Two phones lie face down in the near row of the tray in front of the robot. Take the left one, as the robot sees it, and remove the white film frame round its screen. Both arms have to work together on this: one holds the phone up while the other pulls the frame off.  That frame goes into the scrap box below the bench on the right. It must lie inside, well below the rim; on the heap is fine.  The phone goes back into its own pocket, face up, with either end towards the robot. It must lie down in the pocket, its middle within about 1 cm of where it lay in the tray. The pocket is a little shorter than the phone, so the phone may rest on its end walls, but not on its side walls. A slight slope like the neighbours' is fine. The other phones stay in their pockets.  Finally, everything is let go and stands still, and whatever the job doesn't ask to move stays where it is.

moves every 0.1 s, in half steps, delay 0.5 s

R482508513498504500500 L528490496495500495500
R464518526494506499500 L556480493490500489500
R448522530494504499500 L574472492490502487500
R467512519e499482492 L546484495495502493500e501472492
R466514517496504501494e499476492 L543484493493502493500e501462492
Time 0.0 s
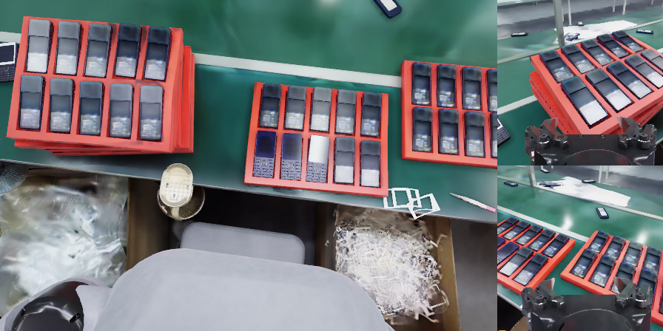C575 R636677284469558576592496540088e601649159 L359676319549556567580501440089e362641188

R463520524492506499494 L555484489488500490500
R446522531494504499500 L571474491488502490500
R465514520 L545484493493502495500e501466494
R463512520496502501500e506476497 L546484495495502493500e501454494
R462518526494508501500e510466500 L557486491488500490500
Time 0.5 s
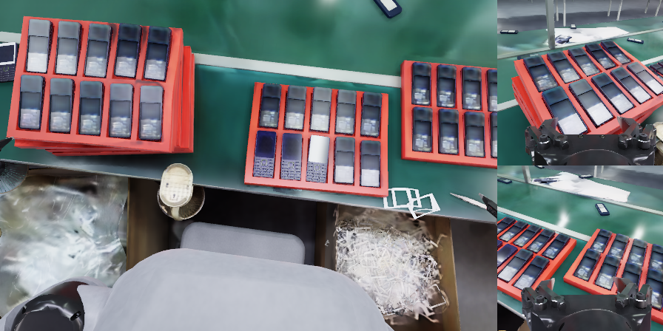C575 R630680289473560575593497535087e601648158 L371672318554556563580491440089e363638186

R448524529492504499500 L569480489488502488500
R444526529492506499494 L571478491490502487500e500464498
R441526534492506499494 L572480493488502488500e500454500
R439522534494504499495e523468519 L569488491486502490500
R441522534494506501500e528458522 L572488495488502490500
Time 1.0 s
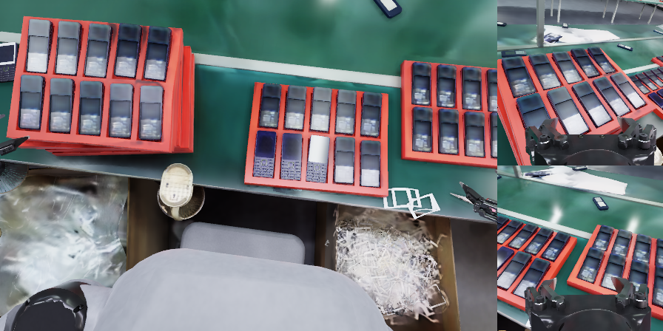C575 R622684296478564574595499530083e601645158 L384667316559556558578479442089e363631185

R442528527490506500500 L576488496490502487500e499450508
R441528525490506500500 L574494494488502488500
R443526523492506499494 L574498492486502490490
R446526519492506499494 L576498496486504488490
R446524519492506499500e532464546 L578500496488504488492
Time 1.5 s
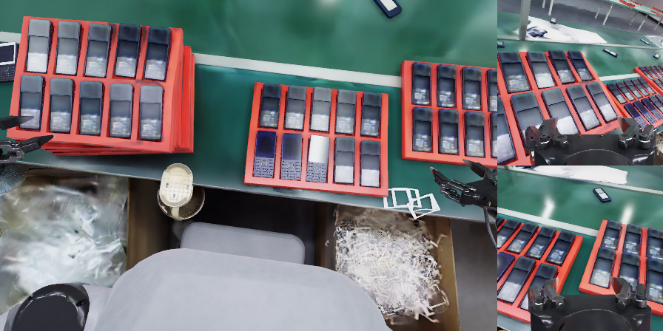C575 R610690304483568571597500523077e606640161 L401662315565554553575464444089e363624185

R450522516492506499500e530468548 L577504498488502488489
R450522514492506499500 L579504498488502488491
R452520514492506499500 L579504498486504488493
R467514507 L550502496491504493500
R470512505496502499500e513484530 L548506498493502493491
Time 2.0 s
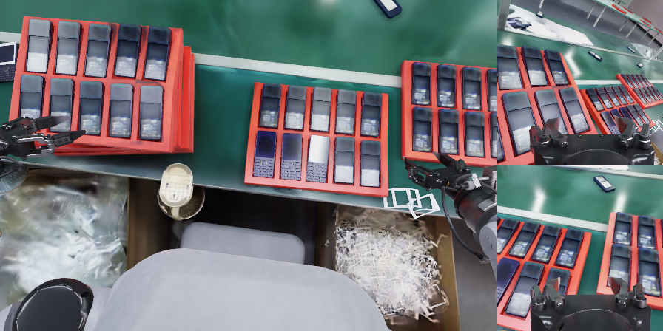C575 R597697311489573567599501515071e613632170 L419659314572551547569450448080e362614189

R466516505496506499500e516484540 L561506504490500489491
R452518506494504501500 L581510499488502486494
R470512503 L552506498493502491500
R472512500496504499495 L550506498493502493491e485526531
R469518499494508499495 L561506504490502489491e480536542
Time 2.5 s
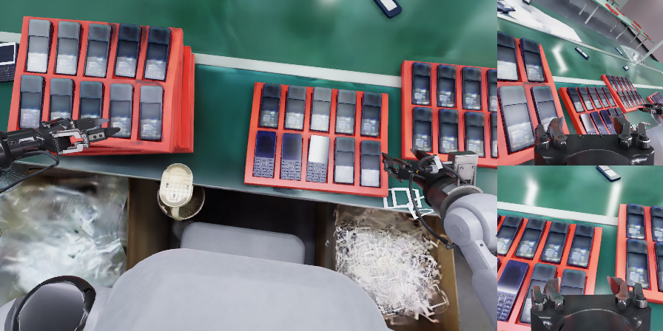C575 R588701314493577563600501509071e619628181 L435660315577548542563439453069e360610196

R453520497492504501500 L581506499488504486493
R473512496 L548504498493502491500
R469514497494504499500 L548506496493502493490
R463520496492508499500 L561508504490500489491e485536549
R451522496492506501500 L573508499488504488493e485544559
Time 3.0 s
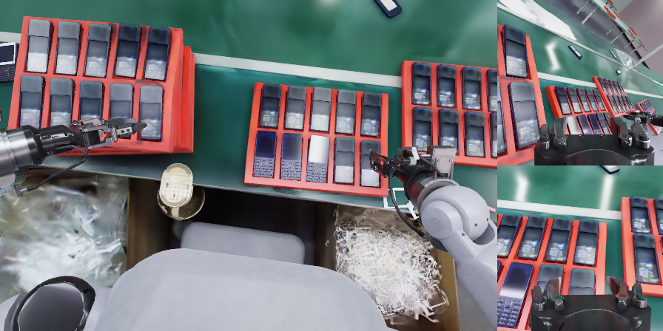C575 R581705315498580560600501503068e623627191 L449661316581544538558430458058e356614203

R471514495496504501500 L550500498494504491500
R475512496496504499500 L538500500495502493491
R477512496494504499500 L537504502493500493491
R473512496494502501500 L538506500495500493494
R483510497 L530506497495500495500e498520527
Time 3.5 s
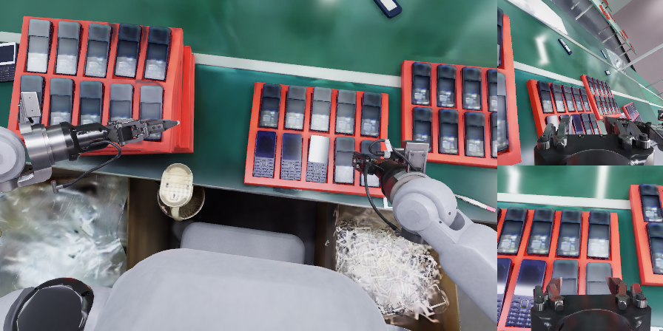C575 R572709315501583555600501497066e626627203 L464663317585540534551421465046e352620215

R485508496498502500500 L526506496495502497500e497520521
R487508496 L522498499
R487506496498502500500 L516500499497500496500
R491506495e499492522 L514500500
R489506498498500500500 L514502500
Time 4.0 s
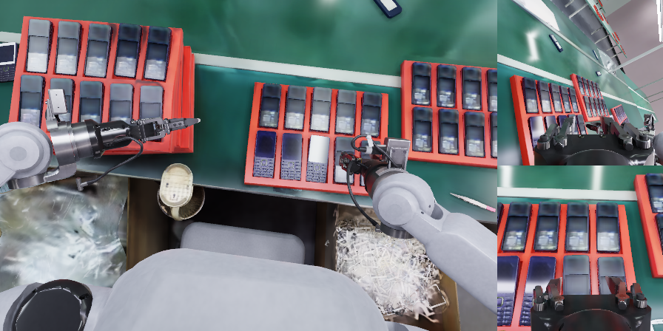C575 R567711315503585552600500494066e627627213 L474663318588535532545417468037e351624224

R490502500498500500500 L514502498498502498500
R492502499 L514502498
L508502499
hold
hold
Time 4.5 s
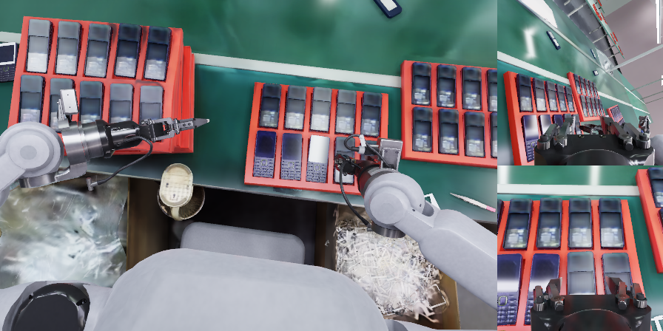C575 R564713314504586551600500492066e627627217 L478664318589534531543415470037e351626228

hold
hold
hold
hold
R502520510500502498500
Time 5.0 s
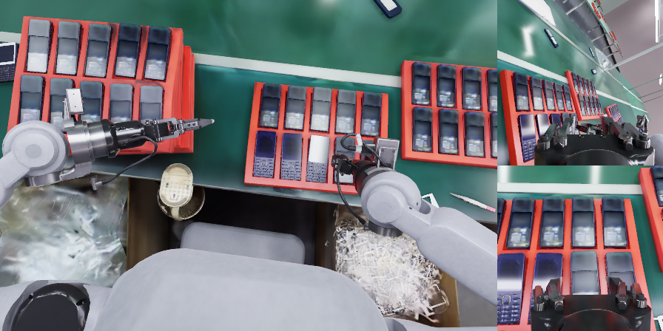C575 R563713314504586550600500492066e627627220 L480664317589534530542415470037e351626230

R503536516
R506542515
R507530509
R506524509
R504522510
R504520510
R505518507
R505514505
R503512506
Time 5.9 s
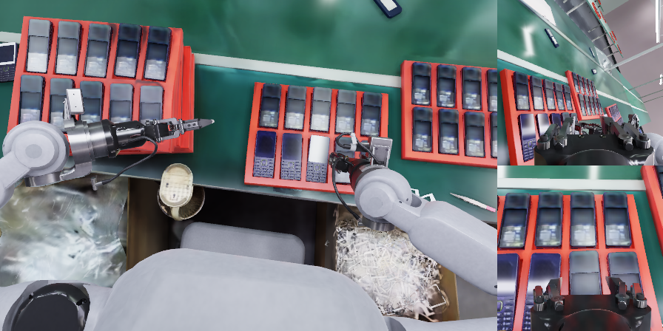C575 R563720317505586550600500491066e626627225 L480664317589534530542414470037e351626230

R501512506
R503512508
R503512506
R503508504500500500460
R502504500500500500460
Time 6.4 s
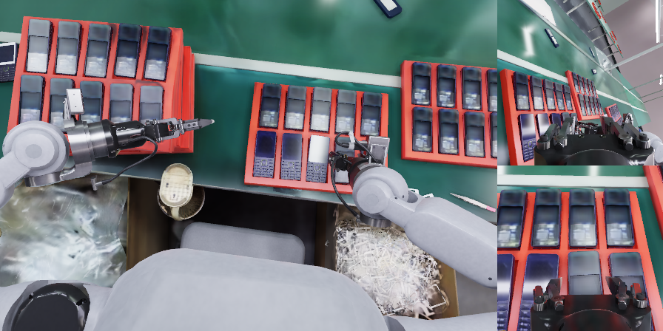C575 R564724319505586550600500491066e626628228 L480664317589534530542414470037e351626230

R502502500500500500460e500490502
R502502500500500500460e500490502
R502502500498500500460
R502502500498500500460
hold
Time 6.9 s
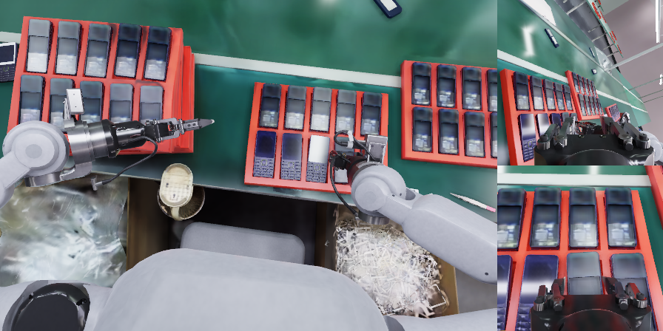C575 R564726320505586550600500491055e626628230 L480664317589534530542414470037e351626230

hold
hold
hold
R502496500 L529508502495500495500
R502490500 L557516501490500489500
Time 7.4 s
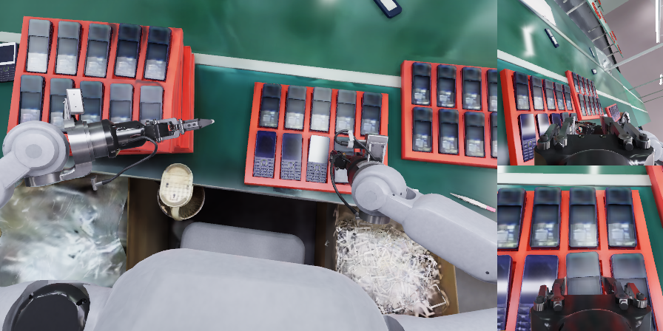C575 R564726320505587550600500491054e626627230 L480664317589534530542414470037e351626230

R500488500 L566522496488502490500
R501474504 L566522496488502490500
R499460508 L570522495490502489500
R500456512 L564522496490502489500
R498452514502496502490 L564522498488502490500
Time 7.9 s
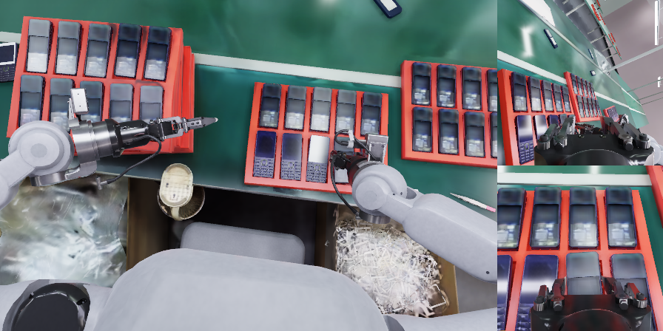C575 R564726320505587549600500491054e626627230 L484664318590532530540413472037e351627234

R498448512500494502490 L567522502488502490500e531496592
R499444516 L567520500490502489500e534492590
R497444521502494502490 L563520500493502491500
R494442523500490502490 L567520500490500489500
R496444527498492502490 L563522500490500489500
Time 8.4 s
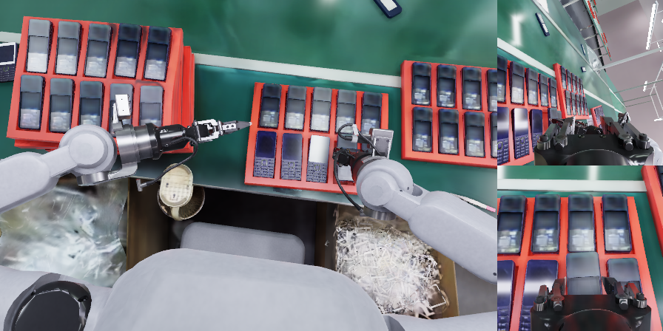C575 R565720320505587548600500491054e626626228 L501669318593525527531407480037e354629254

R495444531498490502490 L565522500490502489500
R493444535498488502490 L567522504490502489500e559510580
R492442538498486502490 L572520505490502489500e565512579
R496462525500492502490e496474513 L541516504495500495500
R496460525498492502490 L542514508495500495500
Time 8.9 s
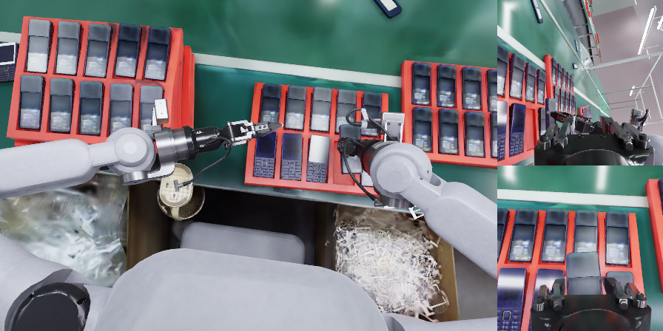C575 R564708323500589546600501497054e626623226 L518674318595518524522403488037e363630275

R492454526496486503490 L552514510495500493500
R502440538500488498490 L560512509495500493500
R512464522 L534508509e535504529
R503474516498494500490e469424509 L526504508497500496495e528500524
R496476513496492503490e461416510 L526504510500500498495
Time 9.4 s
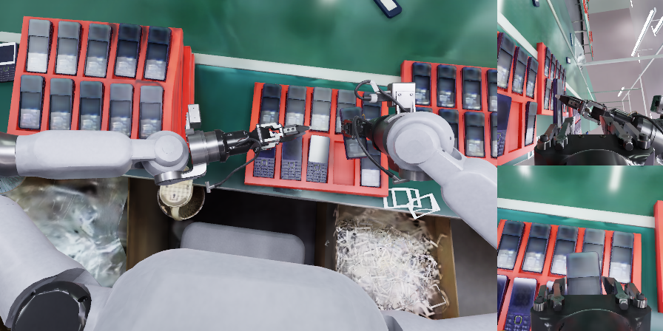C575 R562698330493590543600504507054e625617229 L532678318597512522514401496037e376635291

R505468521500494498490 L530504509500500498500
R503476516 L524504508497500496500
R500482512500496500490 L520502509
R497484509e472456504 L515502508
R501486508500496500490e470456505 L513500506
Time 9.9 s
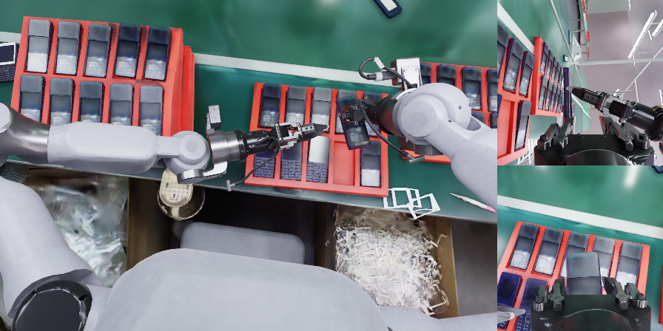C575 R560690334488591539598506516054e618593234 L542681320597509522509400500035e385638299

R501486508 L511500506
R501486508 L511500506500500498500
R497488507500496500490e470462505 L511500506
R495488505e460452506 L509500505
R505492505 L505498503
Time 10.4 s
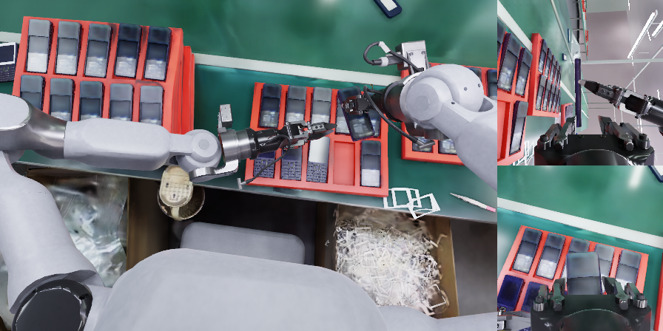C575 R560686337486592537598507520054e611581236 L548682321597508522508400501033e391641303

R502496502 L501498504
R498496500 L499498504
R496496503
R498496502
hold
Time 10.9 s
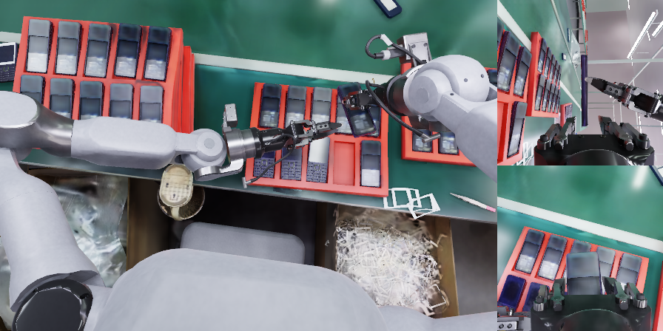C575 R560683338485592537597507522054e605573237 L550682321597507521507400501033e393642304

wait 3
L525504506500500500495
L544506509500500500495
L548506509
L528506508
L523506506
L523506506
L525504504e519520505
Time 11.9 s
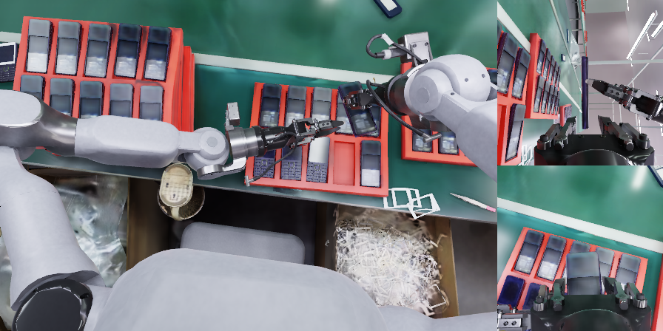C575 R560683339485592537597507522054e604572237 L553683323597507522507400501031e395642305

L519504505e512520502
L516502501
L510502498
L510502500
L512504502
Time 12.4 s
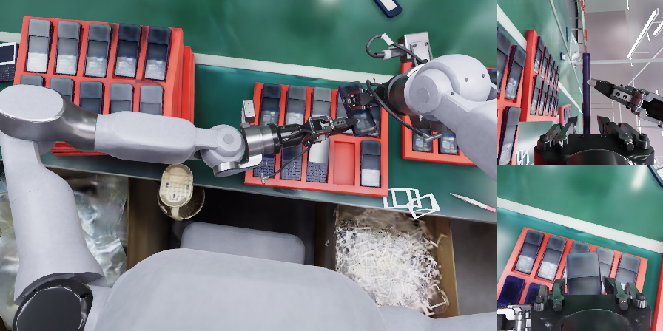C575 R560683339485592537597507522054e604572237 L560684324597507522507400501029e402645308

L514502502
L512502500
L506502501500500500471
L504502499500500500471
L502502498500500500482
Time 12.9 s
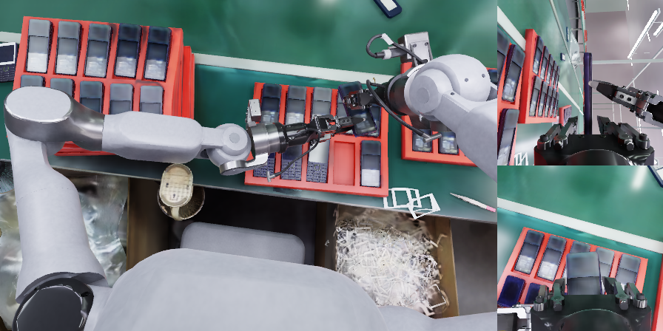C575 R560683339485592537597507522054e604572237 L563684325597507522507400501029e404647309

L502502498498500500490
L502502498498500500490
L502500498500500500490
hold
hold
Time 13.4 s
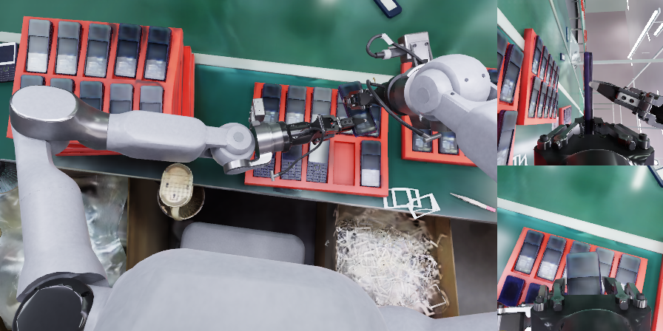C575 R560683339485592537597507522054e604572237 L565684326597507522507400501011e406648309

hold
hold
R498500498500500500514
R498500498500500500511
R498500500500500500510
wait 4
R504474487
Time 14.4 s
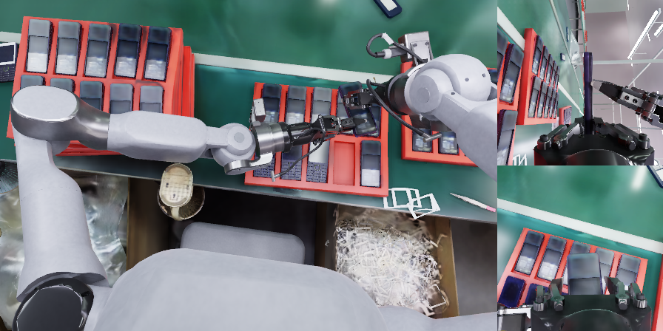C575 R560683339485592537597507522063e604572237 L565684326597507522507400501011e406648309

R508446476
R511444480e461448456
R513446478e439430457 L500500500525502506490
R516440473 L500500500553504512490
R518430475 L500500500561506515490
R518432473e407432450 L500500498572506517490
R520430473e397436453 L500500500584506519490
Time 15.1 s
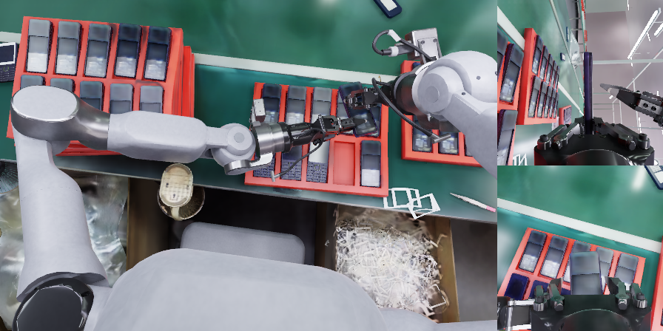C575 R560676336485592537597507522064e601568232 L565684326597507522507400501011e407647310

R520446483 L502500498565506516490e539434518
R518466485 L500502500574506519490e543430515
R513478480e456480477 L500502500597506523490
R509486480e449478484 L500500498605508524490
R509496482 L500502498605510526490e563426504
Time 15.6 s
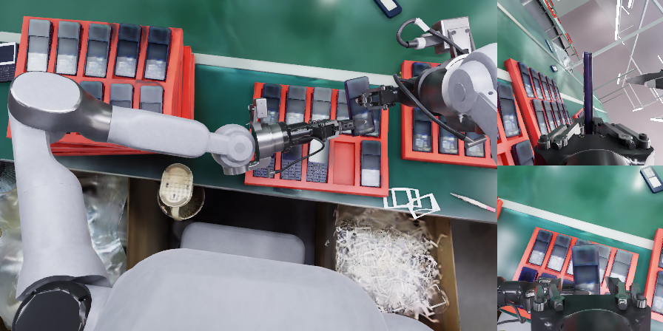C575 R562661329484592536597508523064e584553221 L565684326597507522517414451011e411638313

R509502478 L498504502605508526490e546450499
R507502479e454484491 L499502506609506523490
R506504477e443482497 L502498502609508525490
R512508474 L501500504607508526490e516484497
R509518470 L499498504605508524490e490506502
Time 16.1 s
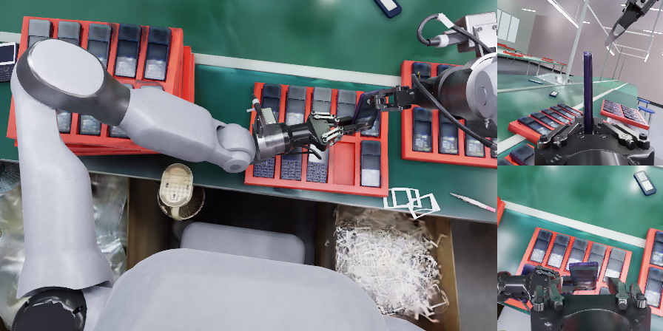C575 R564654325485592537597507522064e570546215 L566684325597507522522481404011e425618316

R507526467e482496489 L496496511602504520490
R507548465e486496500 L501496506596506521490
R505564465 L502498502590508520490e510492498
R502554471 L500500502563506514490e478514503
R499550478498500502494 L496498513523498502490
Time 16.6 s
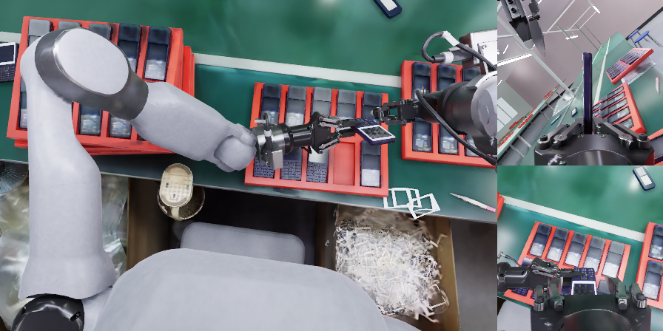C575 R566655319485592537597507522064e563544213 L565685324597508521508573432011e436608315

R502546488500500500494 L501496506
R500546486 L501496504e466526505
R498536490 L501496504e458532505
R499524492 L499496508
R501520494
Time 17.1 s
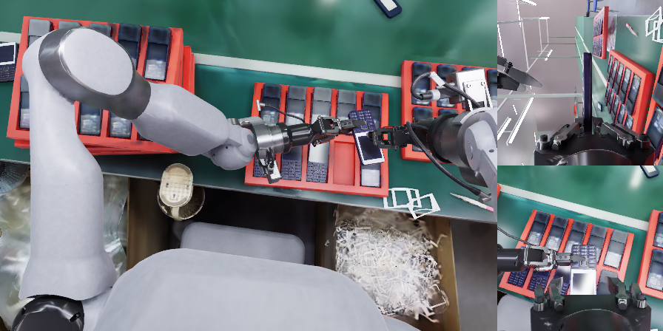C575 R566666313485591538597507522063e563544213 L565685325597508521493600498011e438607315

R501520496 Le470524503
R501520496 Le462530502
R501516496 L497498505
R501514496e519506503
R501514496e519506503
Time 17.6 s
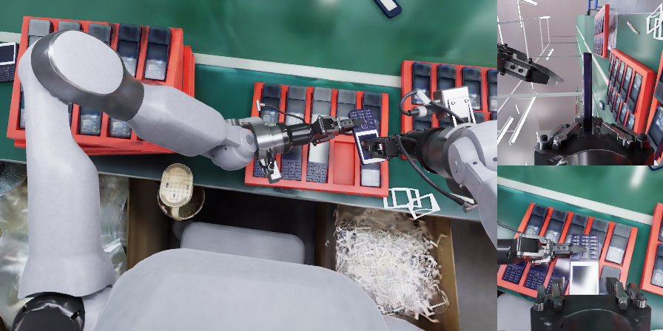C575 R566675311485591538597506522059e566544217 L565684325597507522493600498011e433611316

R497514496 Le470526501
R500512498 Le468530501
R500506498
hold
hold
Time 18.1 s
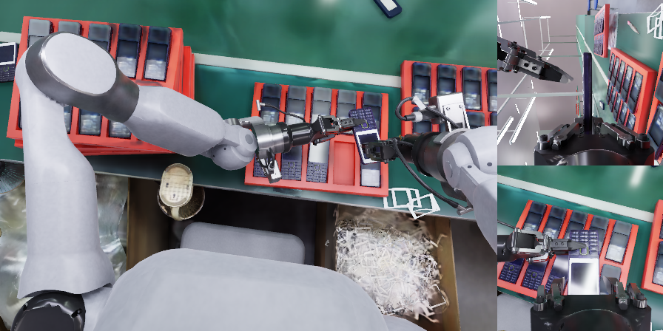C575 R566678311485591538597506522059e568545219 L565684326597507522493600499011e430614316

hold
hold
hold
hold
hold
hold
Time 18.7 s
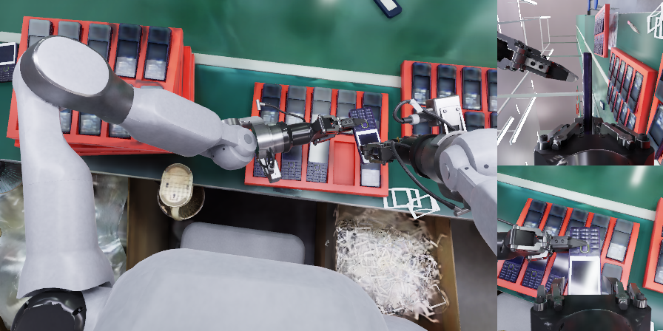C575 R566680310485592538597507522059e570546220 L565684326597507522493600499011e427617316

R500506500
R500510502
R498510502
R498506500
R498504500
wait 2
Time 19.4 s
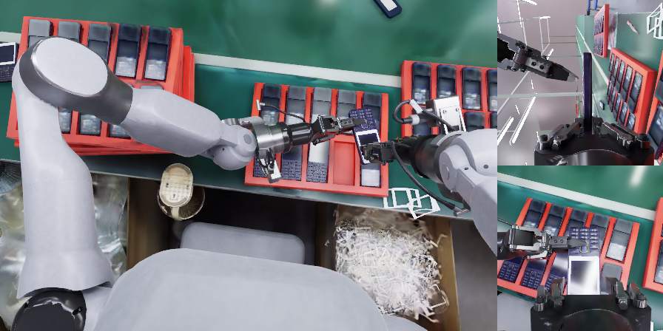C575 R566681310485592537597506522059e570546220 L565684326597507522493600499011e426618316

hold
hold
R500502502500500500494
R500500502500500500494
R500500502500500500488
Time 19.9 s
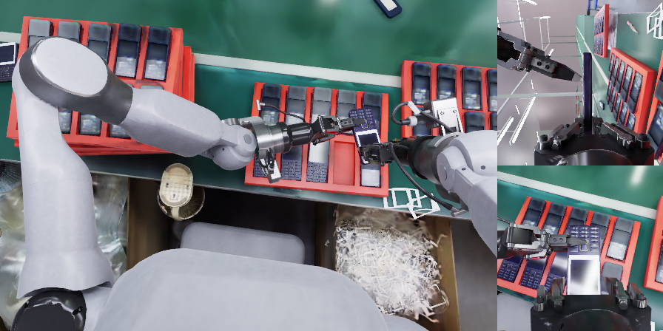C575 R566682310485592537597507522059e571546221 L565684326597507522493600499011e426618316

R500498502500500500488
R498498500500500502488
R500500500500500500489
R500500500500500500494
R500500500500500500494
R500500500500500500494
R500500500500500500504
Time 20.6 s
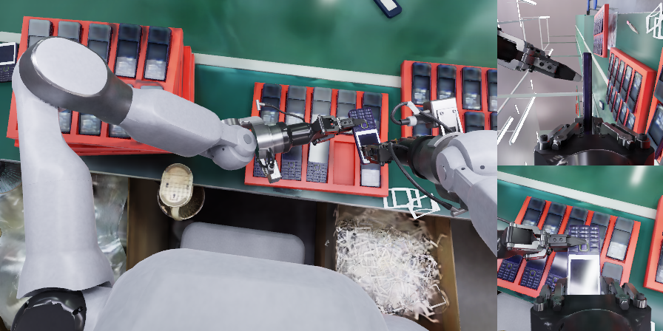C575 R566682310485592537597507522048e571546221 L565684326597507522493600499011e426618316

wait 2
R500498500
R500496500
R500492500
R500490500
R502480502
R505472503
R507452503
R507438503
